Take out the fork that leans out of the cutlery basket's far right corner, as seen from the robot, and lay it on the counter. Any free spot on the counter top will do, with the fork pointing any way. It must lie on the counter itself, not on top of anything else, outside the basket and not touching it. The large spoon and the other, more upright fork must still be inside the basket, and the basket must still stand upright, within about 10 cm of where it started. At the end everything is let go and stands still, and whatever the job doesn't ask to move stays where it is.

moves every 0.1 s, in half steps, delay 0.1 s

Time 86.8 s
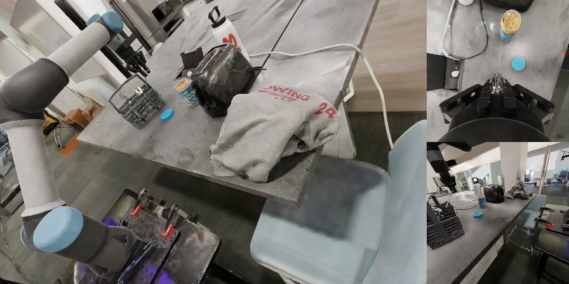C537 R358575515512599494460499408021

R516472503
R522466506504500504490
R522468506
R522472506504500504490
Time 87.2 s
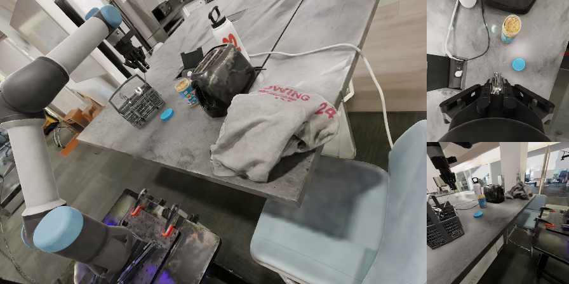C537 R361569516509599496460500408021

R520476505502500504490
R522478506502500506490
R516482505
R518486505
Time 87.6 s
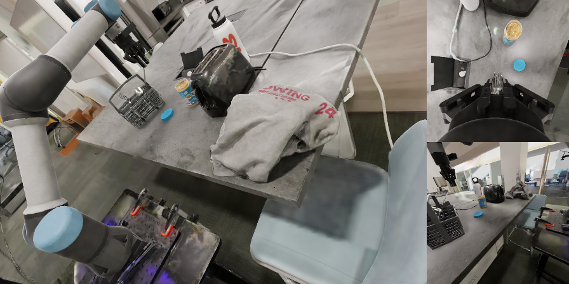C537 R365565517507600497460500408021

R520486507
R526482508
R526484508
R526486508
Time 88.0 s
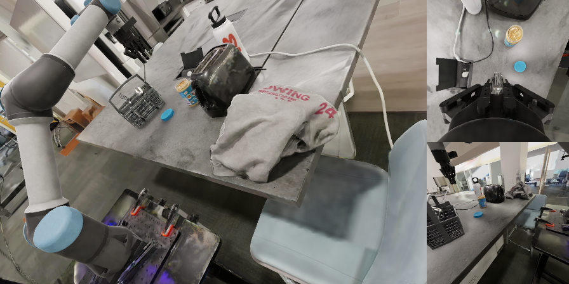C537 R368562518507600497460500408021

R525486510
R526486508500500502490
R522488508
R514494505
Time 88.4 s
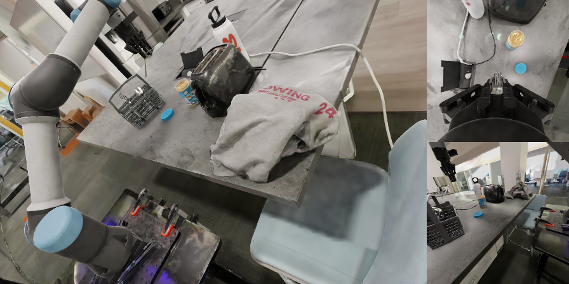C537 R372558519506600497460500408021

R506502502
R502506500
R500506500
hold
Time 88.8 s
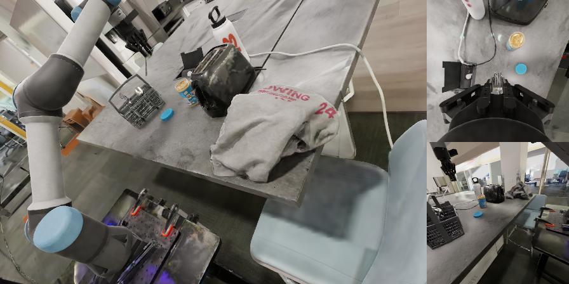C537 R374558519506600497460500408021

hold
R497520512504502504490
R493568542509506517490
R487632577516510531490
R479686603523514544490
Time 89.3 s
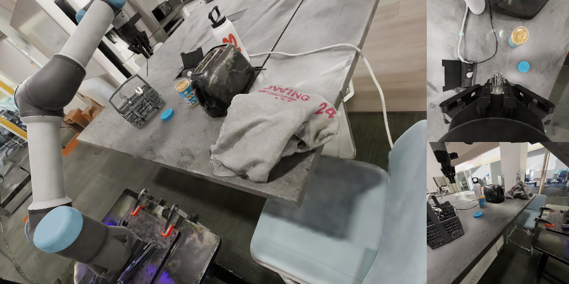C537 R373564524500600501459501409021

R474712608527518550490
R471712600528518554490
R474692580524516552490
R476654554521512544490
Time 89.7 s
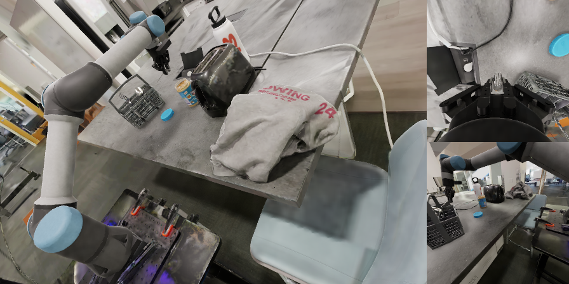C537 R368604544467592521448501414021

R486602531512508527490
R491550511505504512490
R498518502
R500506498
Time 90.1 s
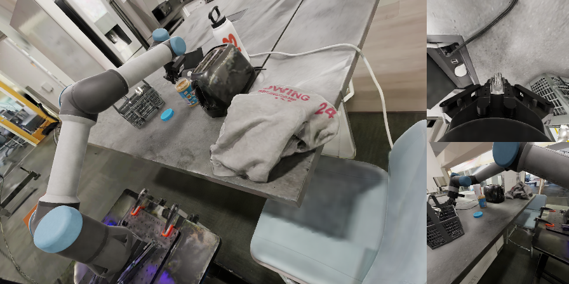C537 R366616548458586528445500416021

hold
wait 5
R500514498
R500526500
R500530500
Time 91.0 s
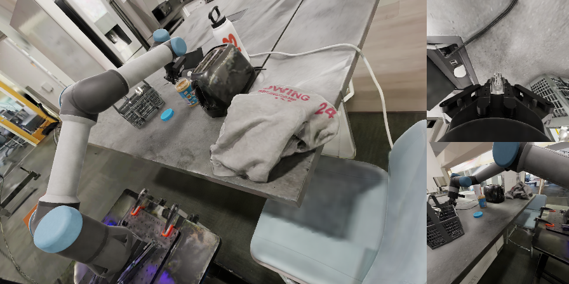C537 R366617548457586527445500416021

R498522500
R498516500
R498512500
R500508500
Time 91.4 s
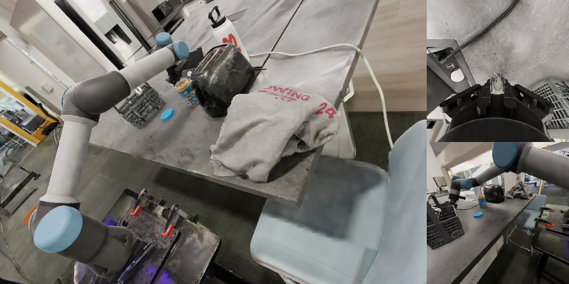C537 R366621548457586527445500416021

R498504500500500500520
R498502500500500500520
R498502500500500500520
R498502500500500500513
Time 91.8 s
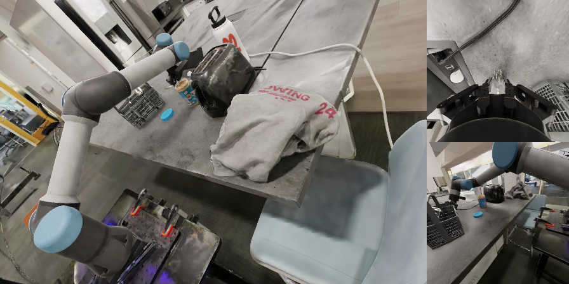C537 R366621548458586528445500416034

hold
hold
hold
hold
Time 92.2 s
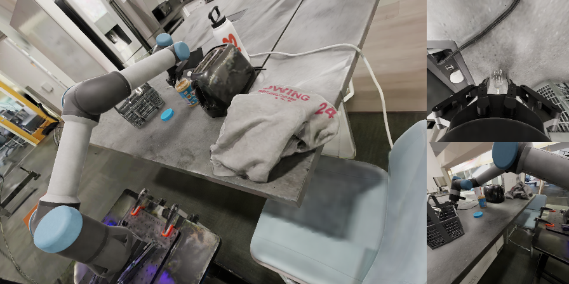C537 R366622548458586528445500416041

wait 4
R502488498500500500523
R506476496500500500523
R508466497500500500522
R510460497502500500510
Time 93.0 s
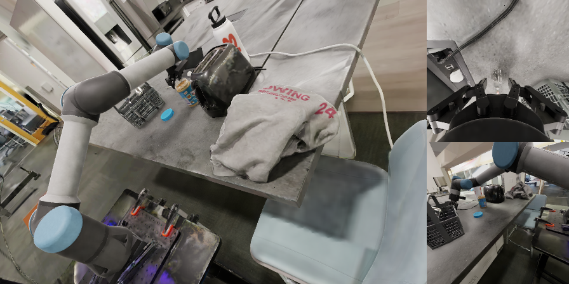C537 R366621547457586527445499416059

R510456497
R510462499
R512462497502500498521
R514460497502500498521
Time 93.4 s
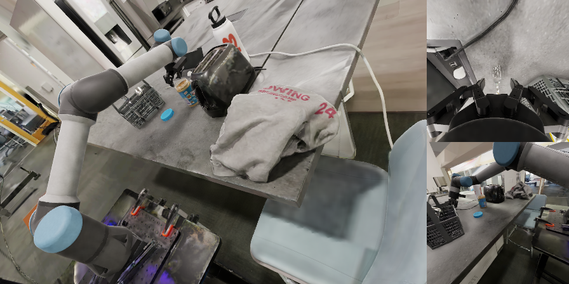C537 R367616547457586527445499416064

R516452495502500498520
R516452495500500500508
R516452495
R514458497
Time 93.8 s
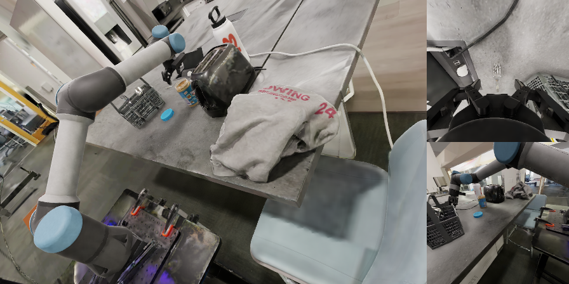C537 R369611545457586526445498416085

R510468499
R508476501
R508480503
R508482503
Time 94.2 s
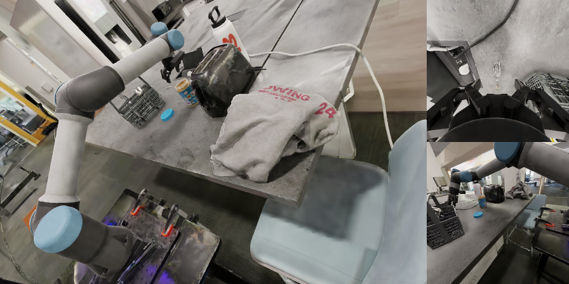C537 R369609545457586526445498416085

R506482500
R504490500
R502494500
hold
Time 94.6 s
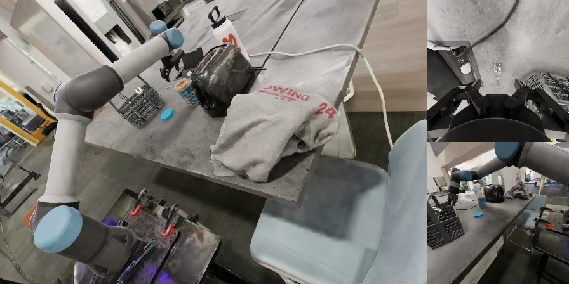C537 R370607545457586527445499416085

hold
hold
hold
hold
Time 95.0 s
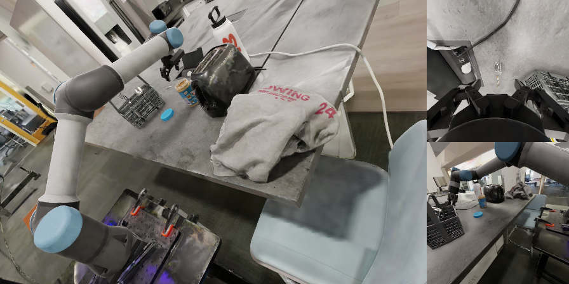C537 R370607545457586527445499416085

hold
hold
hold
hold
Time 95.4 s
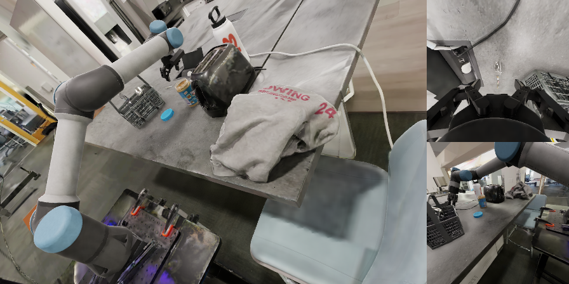C537 R370607545457586527445499416085

hold
hold
hold
hold
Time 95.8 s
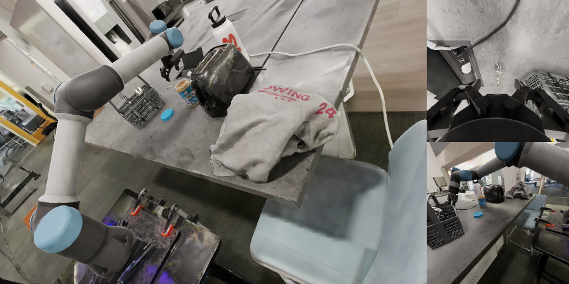C537 R370607545457586527445499416085

done
